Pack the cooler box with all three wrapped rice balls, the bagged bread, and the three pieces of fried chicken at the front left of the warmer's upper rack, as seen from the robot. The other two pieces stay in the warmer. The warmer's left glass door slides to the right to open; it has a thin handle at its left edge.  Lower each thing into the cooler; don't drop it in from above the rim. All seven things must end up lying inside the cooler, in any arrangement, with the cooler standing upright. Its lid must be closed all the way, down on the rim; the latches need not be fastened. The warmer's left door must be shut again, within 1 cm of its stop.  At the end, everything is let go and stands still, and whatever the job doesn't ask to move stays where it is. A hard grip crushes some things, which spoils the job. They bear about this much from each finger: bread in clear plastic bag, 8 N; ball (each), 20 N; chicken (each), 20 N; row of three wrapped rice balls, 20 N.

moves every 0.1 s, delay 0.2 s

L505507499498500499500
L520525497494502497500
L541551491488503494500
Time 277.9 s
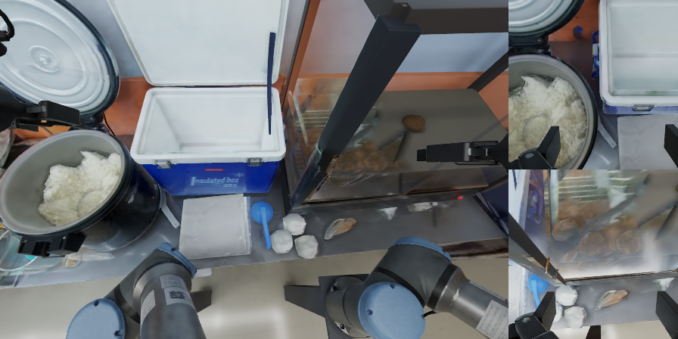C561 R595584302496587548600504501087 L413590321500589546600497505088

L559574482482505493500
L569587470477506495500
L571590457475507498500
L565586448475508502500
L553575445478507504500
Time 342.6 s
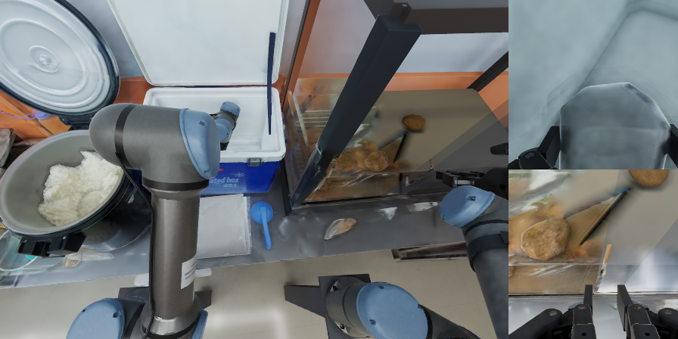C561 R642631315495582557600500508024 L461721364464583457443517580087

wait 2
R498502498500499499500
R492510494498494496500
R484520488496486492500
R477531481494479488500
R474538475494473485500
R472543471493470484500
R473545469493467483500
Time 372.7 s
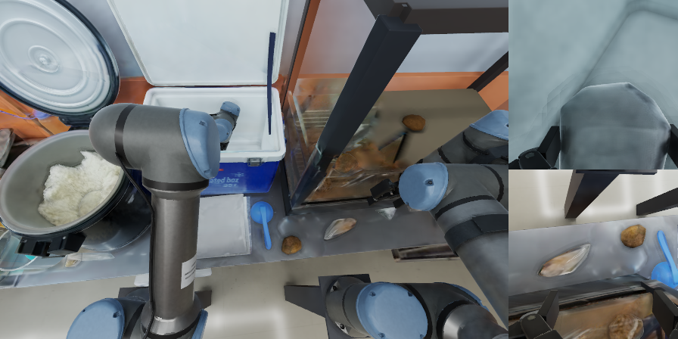C561 R601647302475596485404477512083 L461721364464583457443517580087

R486495548483532502500
R487499549483531501500
R489502549482530501500
R490506546484528501500
R491508541484525501500
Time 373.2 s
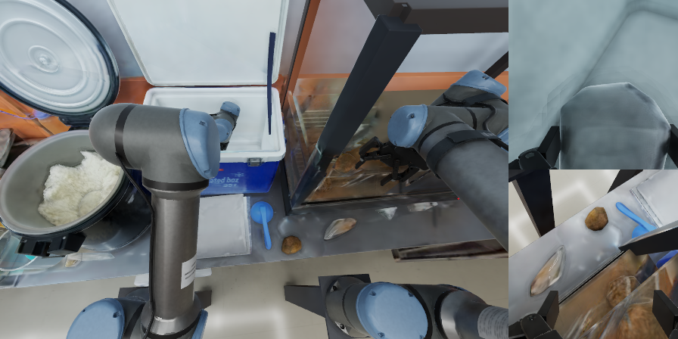C561 R595645324462590477422483561083 L461721364464583457443517580087

R492508536486522500500
R494508530488518500500
R496507523491513500500
R498505514494508500500
R499502506497503500500
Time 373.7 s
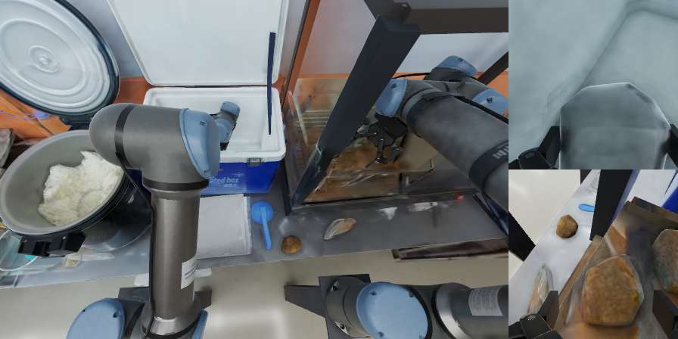C561 R591648340453584473447497584083 L461721364464583457443517580087

hold
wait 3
L501493502501501499500
L504474508505503497500
L508445516509506495500
L513416521514508493500
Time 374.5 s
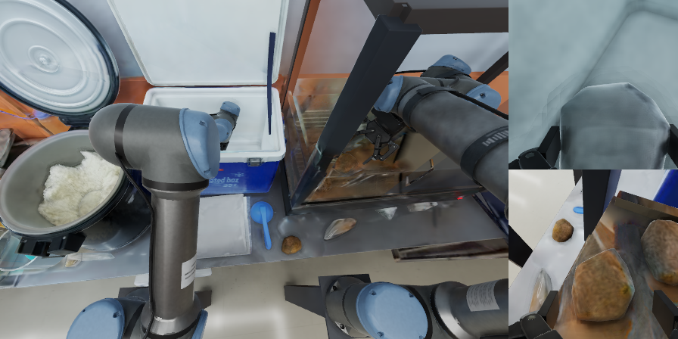C561 R591649341452583472449500586083 L462719365465584459444516581087

L516394521517511492500
L517380515520513492500
L517371507522515492500
L516370496523515493500
L514375487522515493500
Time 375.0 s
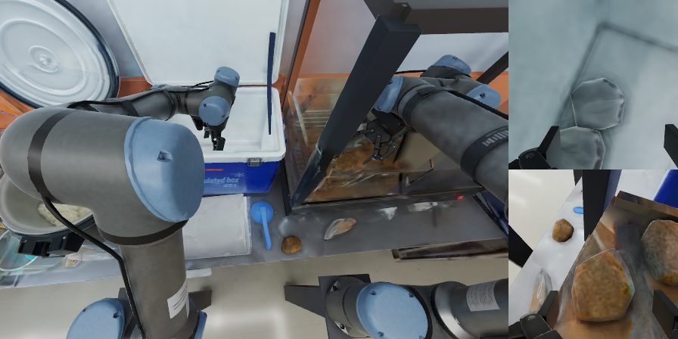C561 R591649341452583472449500586083 L468673373471595488460499592087

L511388480520514495500
L509406477518513496500
L507429478514510498500
L504456485509506499500
L502480493504502499500
